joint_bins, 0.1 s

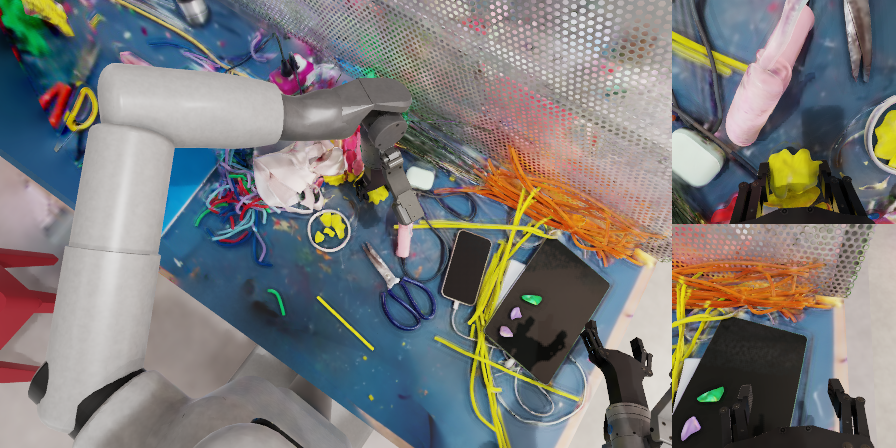R joints -5 16 24 -116 -9 55 47, 471 -332 118, 81 21 -55, 25 -97 -1, 72. L joints -100 30 127 -76 -33 8 -60, 465 155 35, -7 -16 -99, -90 43 0, 46. Camera 201 62 846, 19 14 -97, 60 -80 0

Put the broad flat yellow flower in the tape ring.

128 128 128 128 128 128 128 255 128 128 128 128 128 128 128 118
